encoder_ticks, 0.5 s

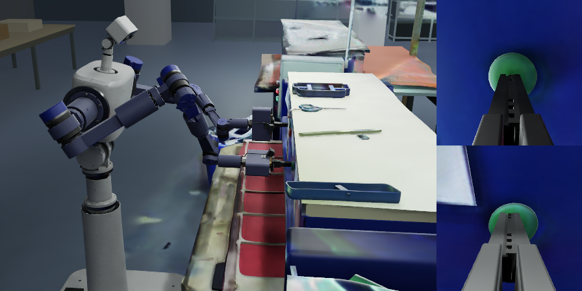R joints -139 -106 133 -93 32 82 140, 726 -155 302, 100 -2 0, -2 -100 0, 0. L joints 12 51 6 -93 33 59 -22, 730 328 296, 100 -3 1, 1 0 -100, 0. Base. Head -3 48. Camera 641 -1868 993, -9 94 -34, 100 10 0
471,846,3558,985,2417,2976,3641,0,2184,2627,2115,987,2420,2718,1793,0,0,0,2048,2013,2594

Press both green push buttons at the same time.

472,846,3560,978,2414,2982,3641,0,2184,2626,2115,979,2415,2726,1794,0,0,0,2047,2013,2594
